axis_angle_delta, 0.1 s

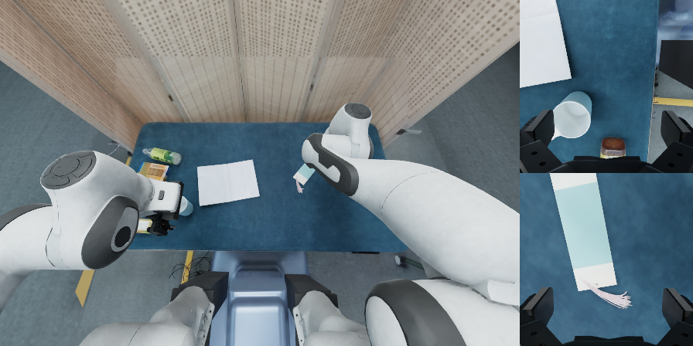R 577 -262 175, 1 1 -100, -76 -65 -1, 85. L 325 254 311, -2 -1 -100, -100 -4 2, 85. Camera 239 -21 870, 38 2 -93, 4 -100 0

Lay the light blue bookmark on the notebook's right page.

right position: 5.0 -0.7 -6.8; rotation: -0.04 0.04 1.00 9.6
